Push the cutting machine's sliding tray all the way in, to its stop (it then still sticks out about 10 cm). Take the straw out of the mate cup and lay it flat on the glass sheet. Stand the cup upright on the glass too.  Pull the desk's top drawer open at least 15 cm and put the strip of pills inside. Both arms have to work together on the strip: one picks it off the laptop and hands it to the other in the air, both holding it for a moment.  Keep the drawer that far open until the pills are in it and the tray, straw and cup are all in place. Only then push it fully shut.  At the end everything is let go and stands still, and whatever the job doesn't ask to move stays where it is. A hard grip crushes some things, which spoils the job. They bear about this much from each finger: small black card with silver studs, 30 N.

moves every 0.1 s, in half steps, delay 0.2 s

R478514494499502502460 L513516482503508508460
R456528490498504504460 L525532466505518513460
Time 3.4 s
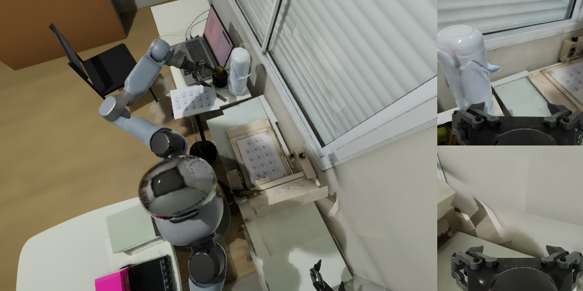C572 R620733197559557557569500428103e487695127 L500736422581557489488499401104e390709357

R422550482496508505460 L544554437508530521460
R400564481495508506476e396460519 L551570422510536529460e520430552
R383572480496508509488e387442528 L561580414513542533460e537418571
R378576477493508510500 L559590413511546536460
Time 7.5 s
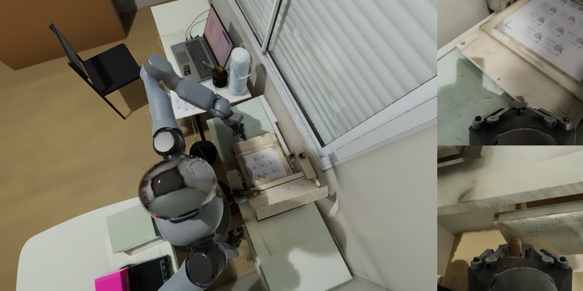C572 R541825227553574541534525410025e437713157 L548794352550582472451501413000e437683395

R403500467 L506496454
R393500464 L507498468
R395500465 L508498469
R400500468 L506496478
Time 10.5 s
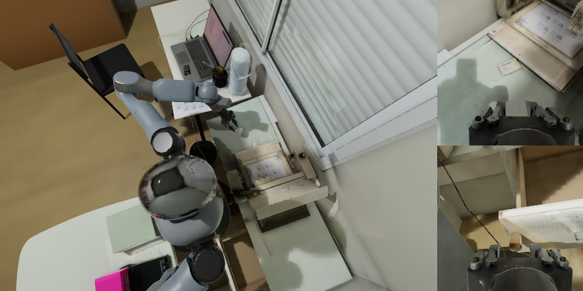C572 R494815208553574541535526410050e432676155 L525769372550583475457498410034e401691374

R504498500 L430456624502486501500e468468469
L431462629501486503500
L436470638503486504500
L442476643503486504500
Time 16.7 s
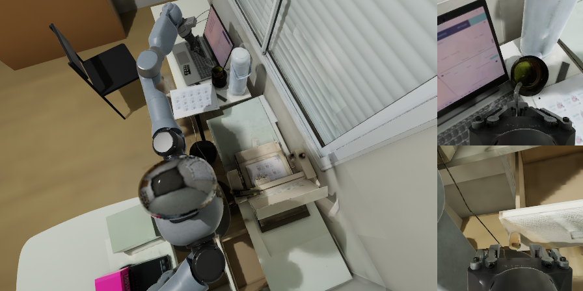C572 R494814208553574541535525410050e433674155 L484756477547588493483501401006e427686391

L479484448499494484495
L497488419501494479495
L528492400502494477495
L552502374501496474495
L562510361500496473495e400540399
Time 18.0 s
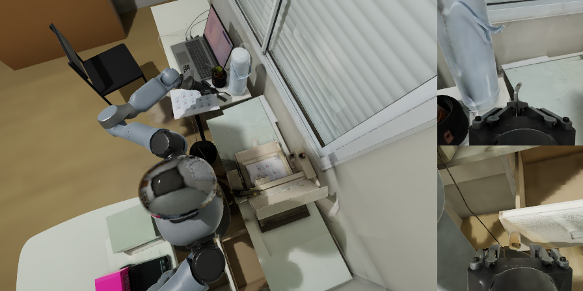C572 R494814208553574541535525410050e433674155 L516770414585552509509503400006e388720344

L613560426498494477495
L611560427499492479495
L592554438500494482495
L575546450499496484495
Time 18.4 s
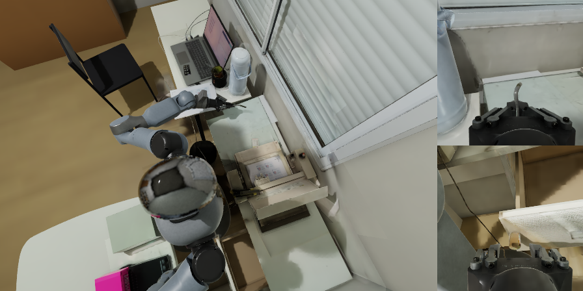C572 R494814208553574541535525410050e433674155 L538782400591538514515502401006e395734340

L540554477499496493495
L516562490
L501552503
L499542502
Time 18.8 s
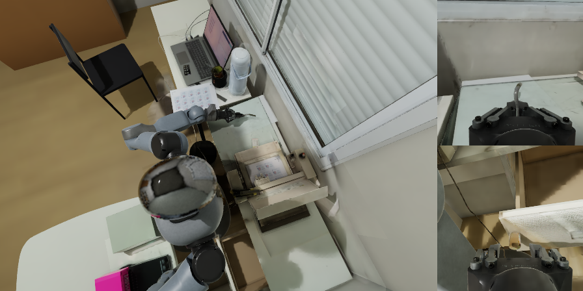C572 R494814208553574541535525410050e433674155 L546791395593533515516501401006e400742338

L499522502500500500530
L498510499498500499530
L498504499499500502524
L500502500499500502507
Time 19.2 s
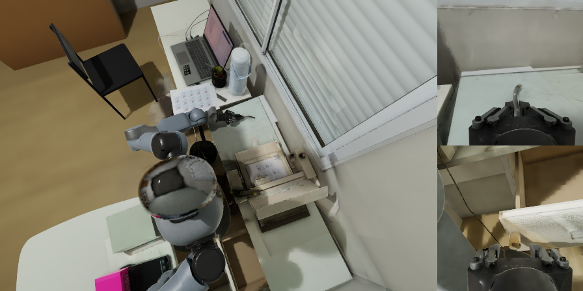C572 R494814208553574541535525410050e433674155 L546796395593533516516500401028e402744337

hold
hold
hold
L488472497
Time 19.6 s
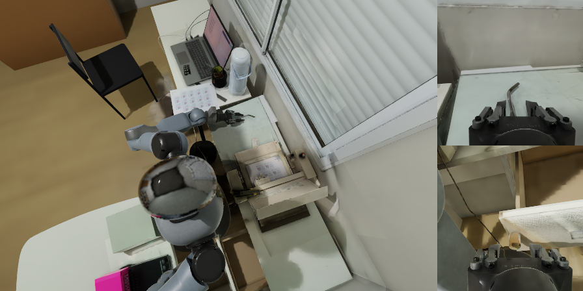C572 R494814208553574541535525410050e433674155 L546796395593534515516500401034e401743337

L478444496
L456418508500502504540
L443406517498506508540
L424410548498512517540
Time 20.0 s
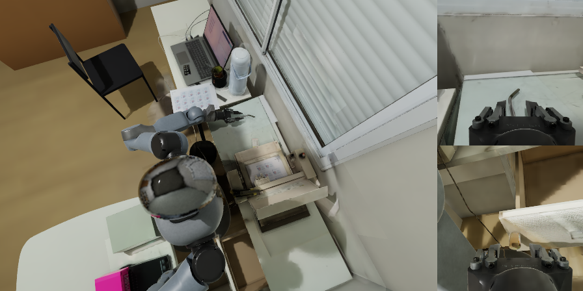C572 R494814208553574541535525410050e433674155 L539785396592536514516499401054e396736339

L411426570495514524539
L402430588495514529528
L399436591494514531515
L405444605494512531500
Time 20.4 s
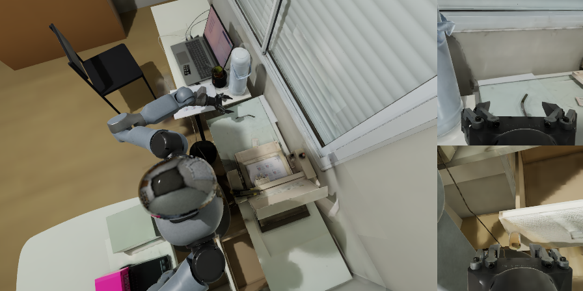C572 R494814208553574541535525410050e433674155 L524770407587550504506497400099e391721347

L409452616492512530500
L421466633493510528500
L430478646494506526500
L440490649495506524500
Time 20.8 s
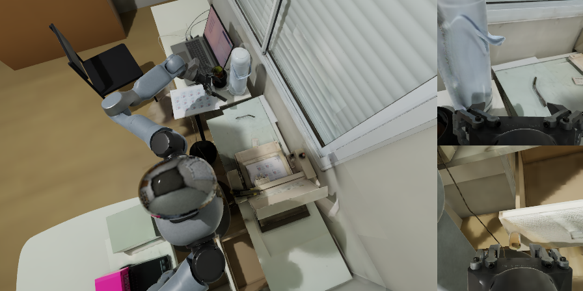C572 R494814208553574541535525410050e433674155 L507759428575566491495492400103e396704365

L444496653496506522500
L453514639496502518500
L456530623497498516500
L459532591496498513500
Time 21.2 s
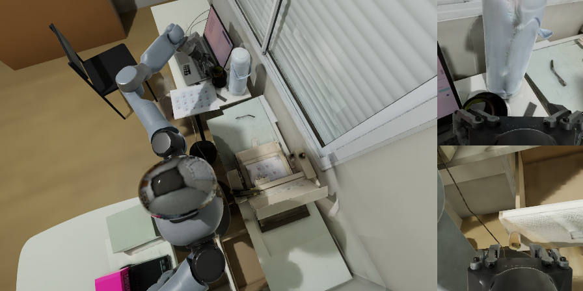C572 R494814208553574541535525410050e433674155 L500756455564575483488488401103e416691385

L465526572499496511500
L466522543502496510500
L471516519502496510500
L488504503
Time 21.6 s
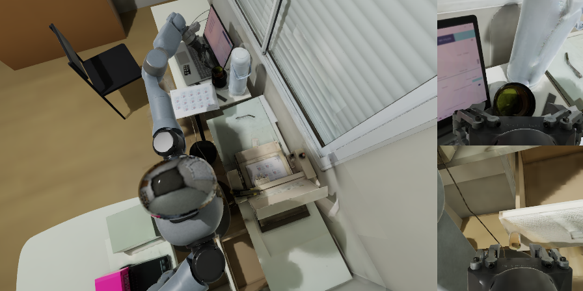C572 R494814208553574541535525410050e433674155 L495761469559579482489486402103e437683395

hold
hold
hold
hold
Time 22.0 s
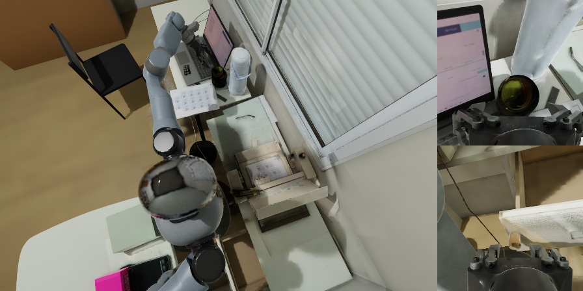C572 R494814208553574541535525410050e433674155 L495761469559579482490486402103e438683395

L516524494
L532548489
L538558481
L538554481497500501500
L532548484
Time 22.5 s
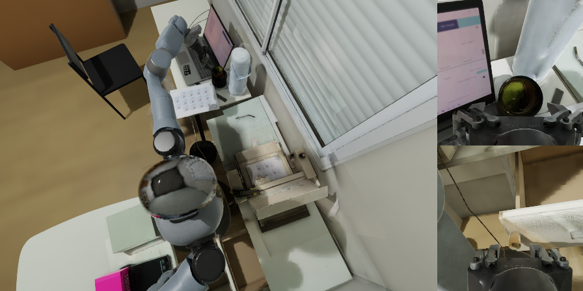C572 R494814208553574541535525410050e433674155 L501770468559579483491486401103e440684396

L527544486
L513526491500502500460
L503510495500502500460
L500500500500500500464
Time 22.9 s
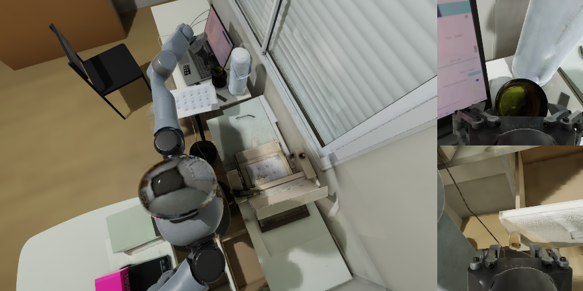C572 R494814208553574541535525410050e433674155 L505776466559579482490485402093e443685396

L499500502500500500483
L499500502500500500483
L499500502500498500483
hold
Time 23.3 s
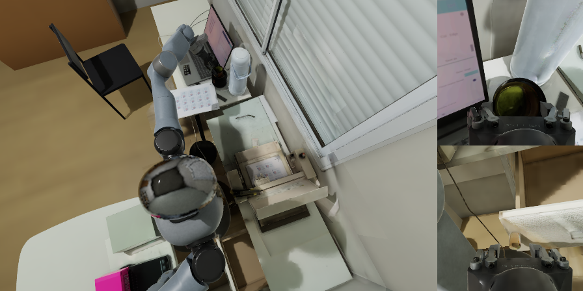C572 R494814208553574541535525410050e433674155 L505776465559579482490485402075e443685396

hold
hold
hold
L496474494
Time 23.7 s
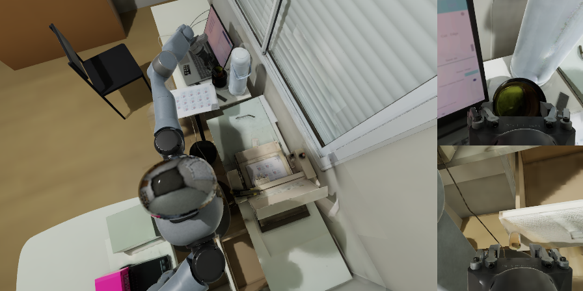C572 R494814208553574541535525410050e433674155 L505776465559579482490485402075e440684396

L493446488
L493442463
L496454438501500494490
L493468399499502493490
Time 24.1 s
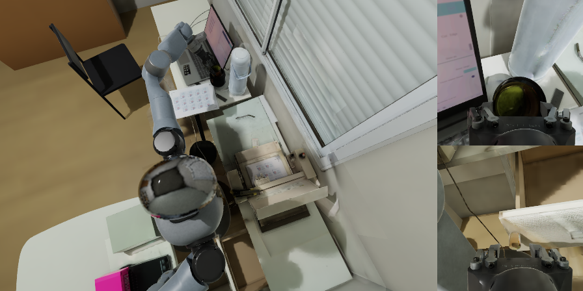C572 R494814208553574541535525410050e433674155 L500771464557581484493486401075e430686391

L497470377500504491490
L508476362499504493490
L521480359498504495490
L537486358500506496490
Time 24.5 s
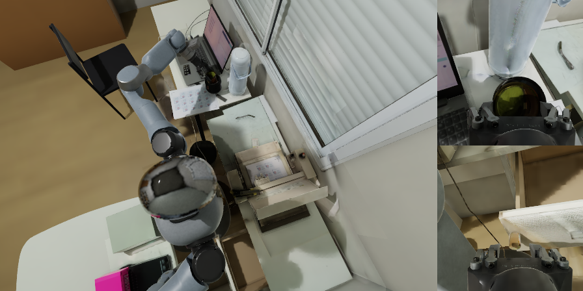C572 R494814208553574541535525410050e433674155 L495768440558580485495485401075e404694376

L546490362e447500444
L551490361499504497490e456490452
L548490359
L543492359
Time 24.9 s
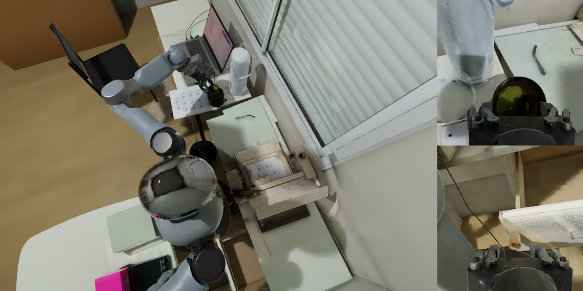C572 R494814208553574541535525410050e433674155 L502767414559580486496486401075e392698364

L547492361499504497490
L546490367e476480471
L544490370498502495490e483450485
L526504399
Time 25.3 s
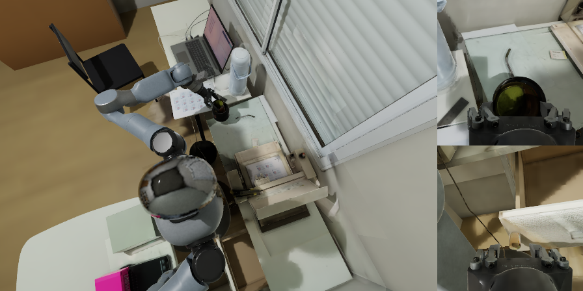C572 R494814208553574541535525410050e433674155 L510767390560579487497486401075e387697357

L518512422
L514526458e505472513
L511534477e512458526
L498538490
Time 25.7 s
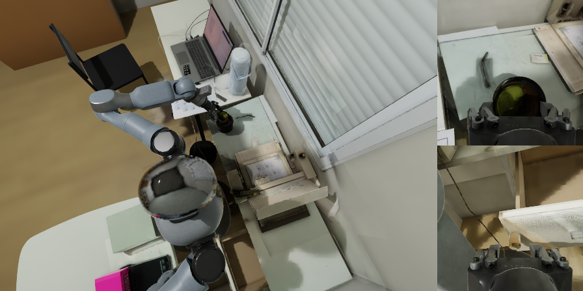C572 R494814208553574541535525410050e433674155 L514771378561578487496486401075e386691356

L497528492
L503510495500502500529e512470517
L503500495500502500529e511462519
L498500495497500501523
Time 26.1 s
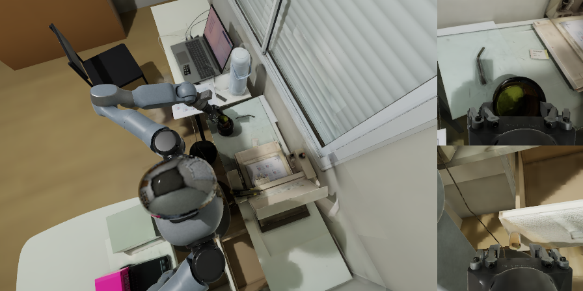C572 R494814208553574541535525410050e433674155 L514776378560579487496486401087e388686360

L501500494497500501507
L503498495
L503498495
L502498496
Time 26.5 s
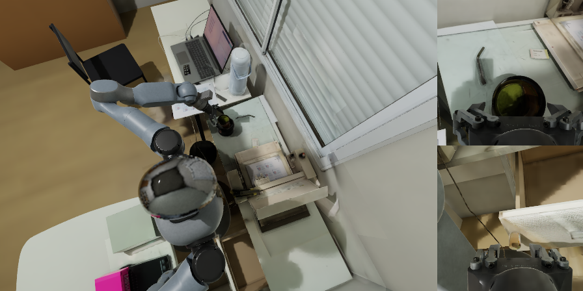C572 R494814208553574541535525410050e433674155 L514776378560579486496486401102e388683360

L502498496
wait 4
L483476503
L468450507
L450438529503492499460
L442438543505486498460e462464426
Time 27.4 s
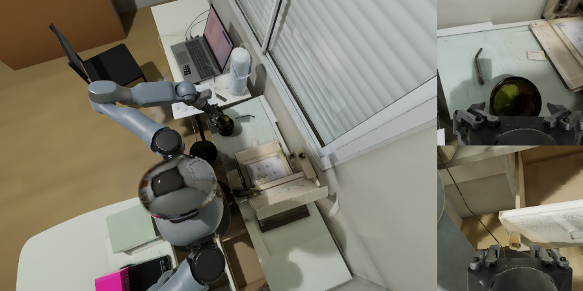C572 R494814208553574541535525410050e433674155 L509769378560579486496485401098e385681354

L431458580512464497466e460470412
L426476604517446497485
L421490613517438497495
L425494615516438494500
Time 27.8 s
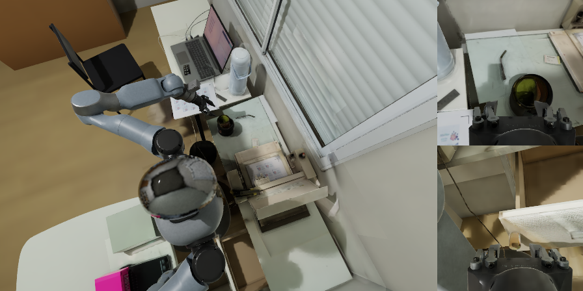C572 R494814208553574541535525410050e433674155 L494761397562578512526494404060e378679339

L425506619511436496500e491508467
L429518621505432498500e501506503
L426538622501432503500
L434544619497432501500
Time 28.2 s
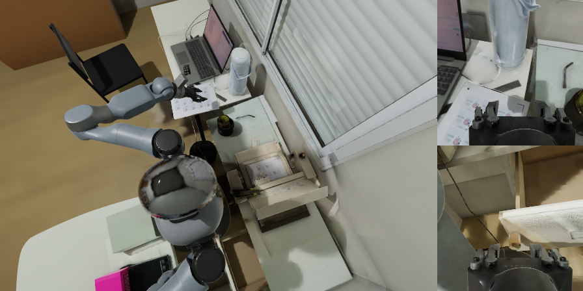C572 R494814208553574541535525410050e433674155 L480762419551575542564499423059e375684332

L438546621496432500500e527532577
L438548624495432502500e537514598
L430552624496432505500
L432550623496432503500
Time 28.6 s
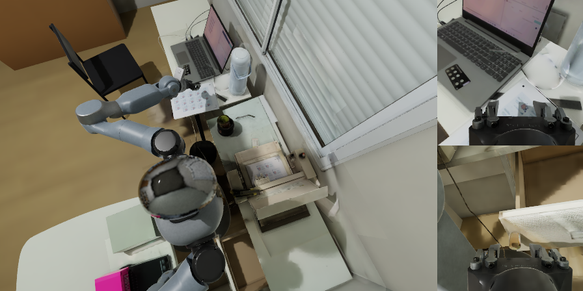C572 R494814208553574541535525410050e433674155 L467771443524577559593498464059e380691345

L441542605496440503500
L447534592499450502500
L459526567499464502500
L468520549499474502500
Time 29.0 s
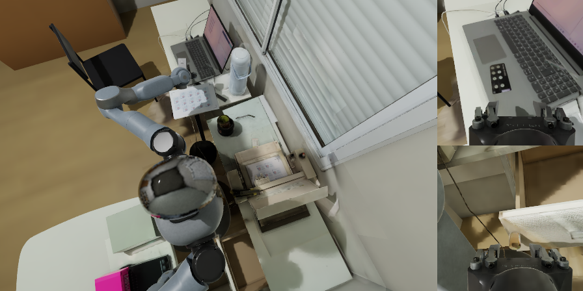C572 R494814208553574541535525410050e433674155 L456780466495578562600499509059e391696363

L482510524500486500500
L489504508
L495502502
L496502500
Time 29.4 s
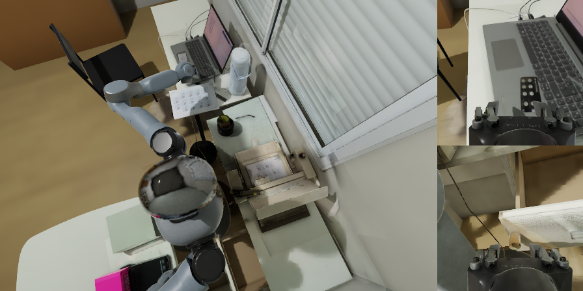C572 R494814208553574541535525410050e433674155 L453782471490578561599499517059e395697368

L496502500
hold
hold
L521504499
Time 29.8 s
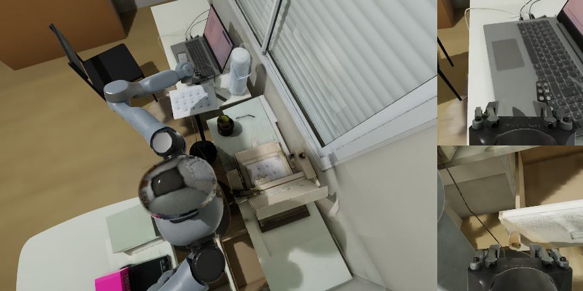C572 R494814208553574541535525410050e433674155 L453782471490579561598499518059e396697369

L546506497
L571506496
L576508494499502502500
L562508496
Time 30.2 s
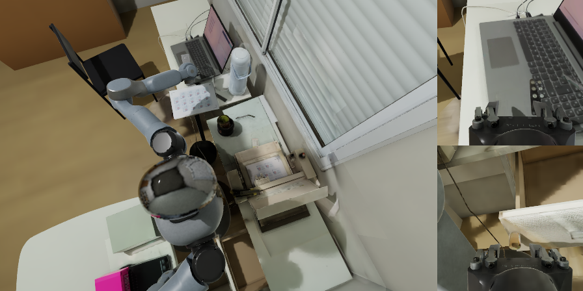C572 R494814208553574541535525410050e433674155 L461783470489579561598499518059e400696373

L545506499
L518504500
L506500501
hold
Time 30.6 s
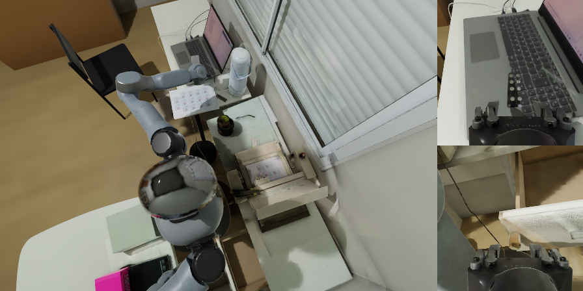C572 R494814208553574541535525410050e433674155 L470785469489579561598500517059e407694379

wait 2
L498518517
L494536535
L489538537
L490530531
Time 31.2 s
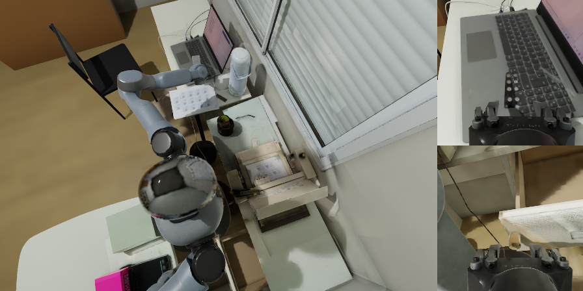C572 R494814208553574541535525410050e433674155 L470789473489579561599500517059e410693381

L495524520
L497520512
L497512505500498500494
L498504499500500500494
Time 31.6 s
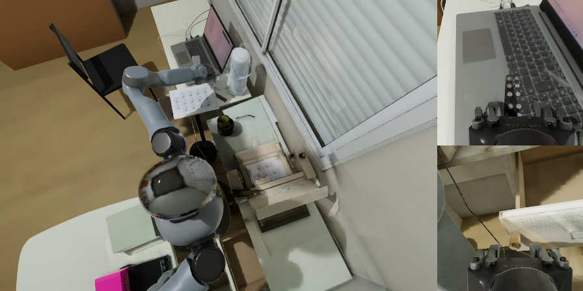C572 R494814208553574541535525410050e433674155 L469794477489578561598500518058e413691384

L497504496498500499487
L497504496498500499487
L498506495498500499487
L498506495498500499487
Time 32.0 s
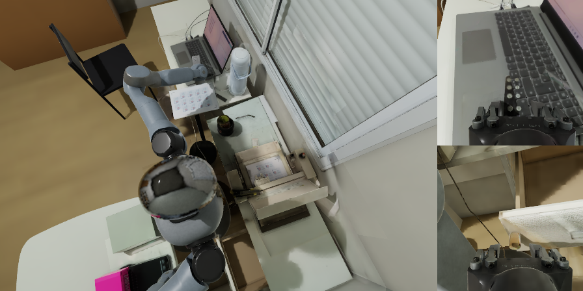C572 R494814208553574541535525410050e433674155 L469793478489578561598500518047e414691384

L500506496497502501489
L500506496499502502490
L500506496500500500494
L499506493498500499494
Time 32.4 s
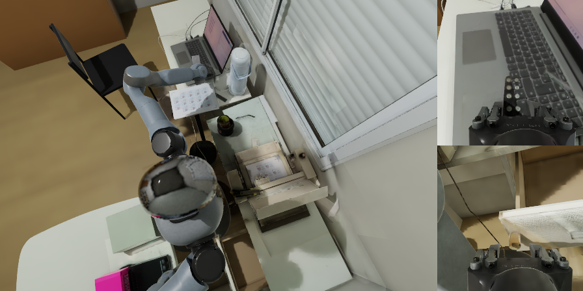C572 R494814208553574541535525410050e433674155 L469793478489578561598500518043e414691384

L499506493497502501494
L499506493497502501504
L498506495
L498506495
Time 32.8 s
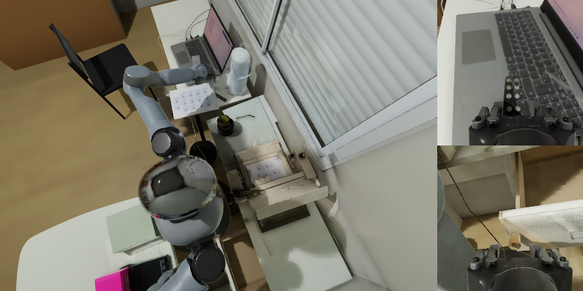C572 R494814208553574541535525410050e433674155 L469793478489578561598499518043e413692384

L498506495
L500476491
L501448489
L516428476503510499500
L526424459504522497500
L540434422504544495500
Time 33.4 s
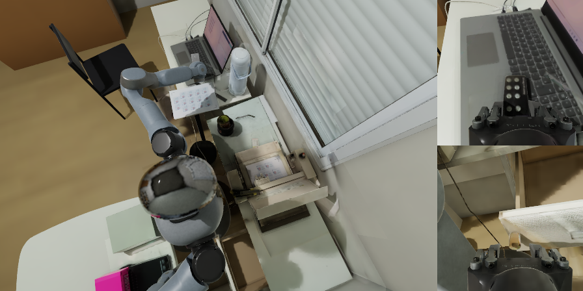C572 R494814208553574541535525410050e433674155 L470783474492579561599500513043e405694377

L552438396506560496500
L558444375504566495500
L563438373505568494500
L557438372506568496500
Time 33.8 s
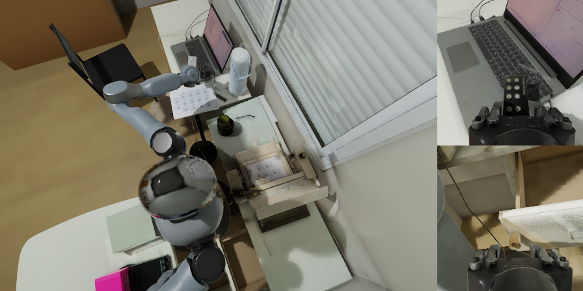C572 R494814208553574541535525410050e433674155 L479772453521576561596498471043e390694360

L554438373506570496500e450424423
L557438377506570496500e465404439
L552444378506568501500
L560446380507568499500
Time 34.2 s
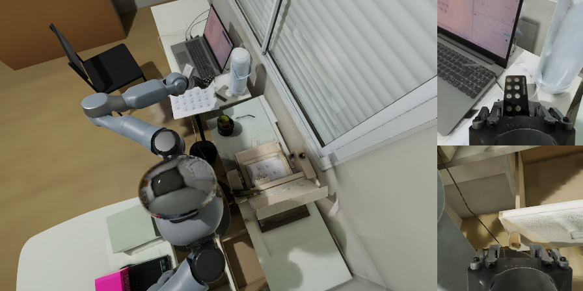C572 R494814208553574541535525410050e433674155 L492759427551573545568497427043e380685346

L566444385508568497500e500444487
L572446391504556495500e506460505
L575450394500544496500
R508478479 L589450394496538494500
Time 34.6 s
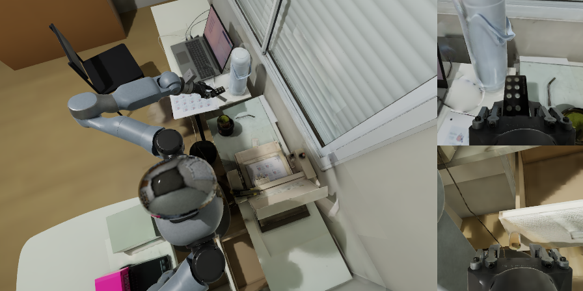C572 R494814208553574541535525410050e434672154 L504749407567570523534498406043e379677343

R515458460 L592450400495532493500
R533434436 L599450401495530491500
R546420422 L601450404496530489500
R577428419489490495500e525426503 L604450408495532491500
